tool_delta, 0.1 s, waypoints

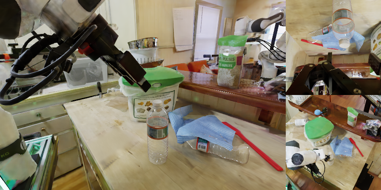R -12 90 337, 56 76 32, -49 0 87, 65. Camera 347, -1 33 94, 100 4 0

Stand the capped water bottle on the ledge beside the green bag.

R499499510500500499499
